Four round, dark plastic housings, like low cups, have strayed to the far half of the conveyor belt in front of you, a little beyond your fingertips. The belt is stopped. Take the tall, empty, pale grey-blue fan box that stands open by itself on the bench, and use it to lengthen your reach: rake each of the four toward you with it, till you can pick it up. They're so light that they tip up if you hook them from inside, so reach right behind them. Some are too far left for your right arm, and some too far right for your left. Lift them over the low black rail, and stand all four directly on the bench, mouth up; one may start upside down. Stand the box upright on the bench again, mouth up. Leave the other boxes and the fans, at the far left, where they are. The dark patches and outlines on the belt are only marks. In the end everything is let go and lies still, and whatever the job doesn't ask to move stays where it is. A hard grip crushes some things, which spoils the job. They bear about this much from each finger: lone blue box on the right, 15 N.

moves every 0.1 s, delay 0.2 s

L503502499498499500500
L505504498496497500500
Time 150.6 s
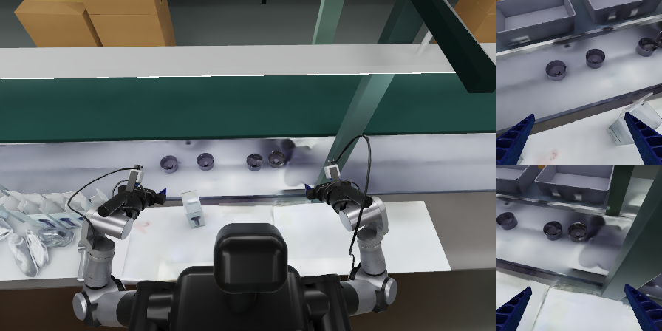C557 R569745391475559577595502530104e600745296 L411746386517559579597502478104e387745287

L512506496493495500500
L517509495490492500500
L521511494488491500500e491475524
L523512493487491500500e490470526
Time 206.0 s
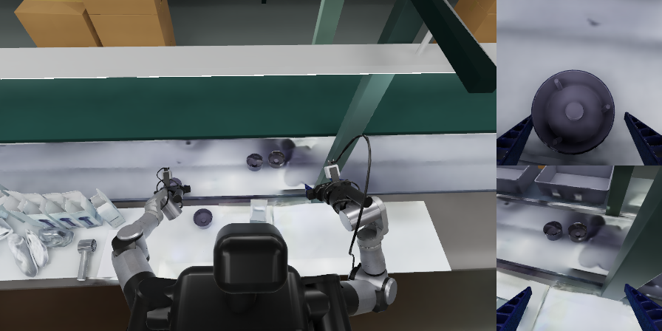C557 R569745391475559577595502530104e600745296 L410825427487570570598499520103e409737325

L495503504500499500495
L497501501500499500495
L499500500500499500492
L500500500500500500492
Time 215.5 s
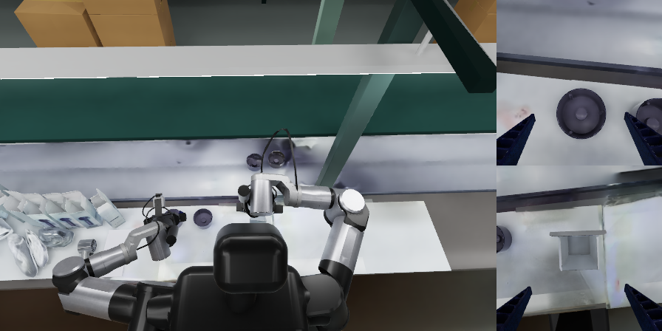C557 R512765367501596529600500495104e574703344 L415798380488571570598500518103e377722294

hold
hold
hold
hold
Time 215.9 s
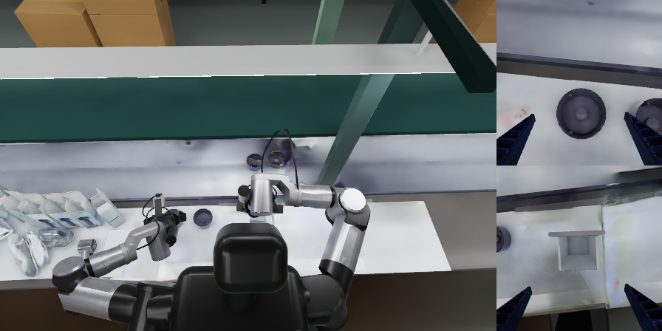C557 R513765367502596529600500495104e574702343 L415798380488571570598500518103e377722294

hold
hold
hold
R500507501
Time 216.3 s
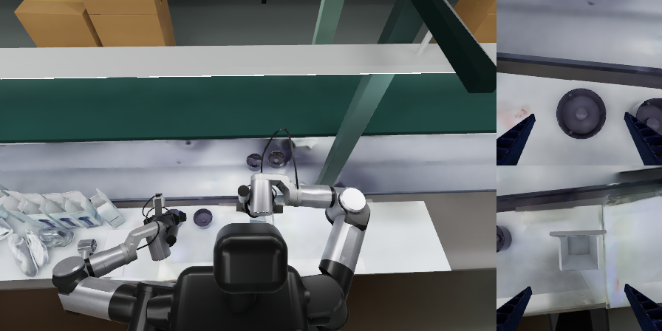C557 R512765367502596529600500495104e574702343 L415798380488571570598500518103e377722294

R500514502501501500500
R500527502501501500500
R498535501502501500500e499508500
R499524499e499500500
R500522501
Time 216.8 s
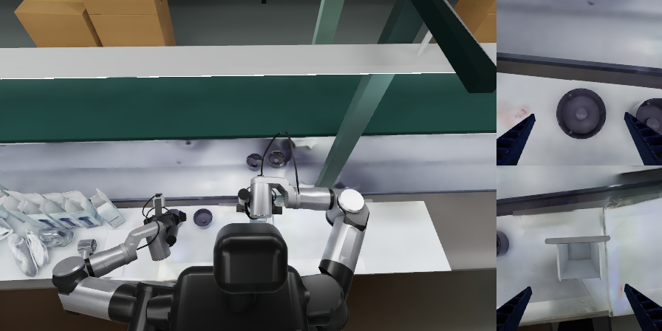C557 R512772369502595532600500494104e574704343 L415798380488571570598500518103e377722294

R499528505502500500500
R500530501
R500523500
R500515502500500500495
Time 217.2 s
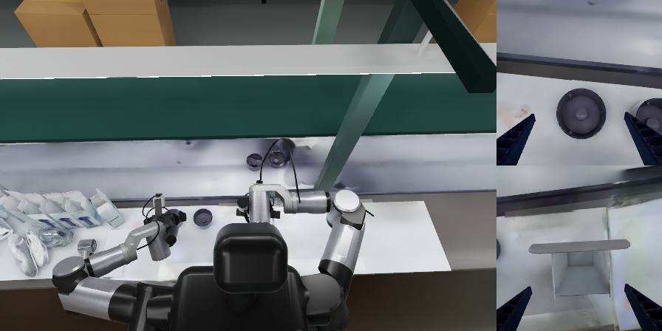C557 R512783370502594534600500494104e574707343 L415798380488571570598500518103e377722294

R500511501500500500495
R499506500500500500492
R499503499500500500492
R499501499500500500492
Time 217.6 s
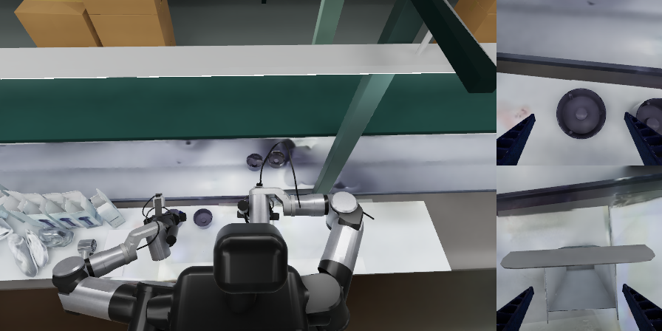C557 R512788371502594534600500493098e574710343 L415798380488571570598500518103e377722294

R499501499500500500492
R499501498500500500492
R499501498500500500492
R499501499500500500492
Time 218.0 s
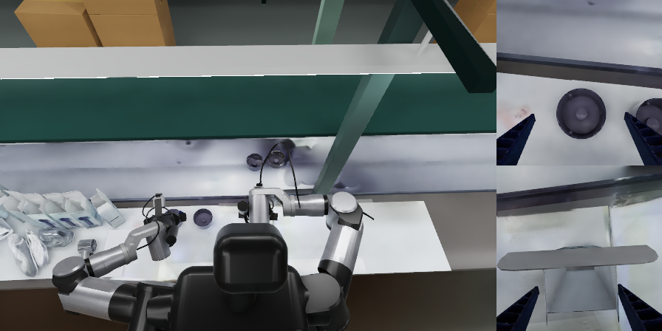C557 R512789371502594534600500493087e573711343 L415798380488571570598500518103e377722294

R500500500500500500492
R500500500500500500492
R500500500500500500492
R500500500500500500492
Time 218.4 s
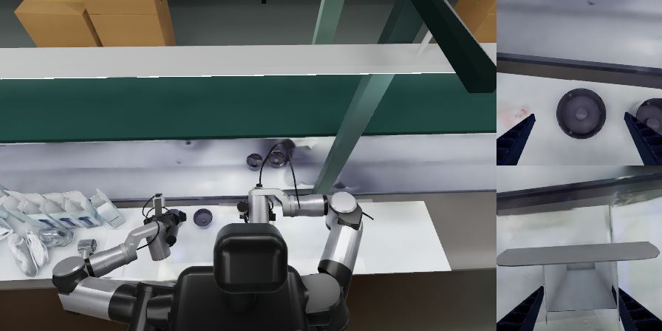C557 R512789371502594534600500493075e573711343 L415798380488571570598500518103e377722294

R500500500500500500492
R500500500500500500492
R500500500500500500495
R500500500500500500495
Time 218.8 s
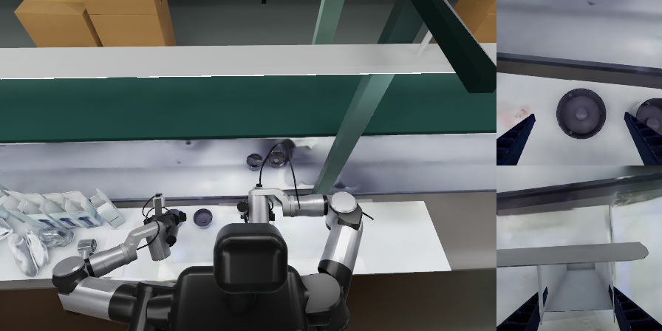C557 R512789371502594534600500493069e573711343 L415798380488571570598500518103e377722294

R500495500500500500506
R500490500
R500478502
R500470502
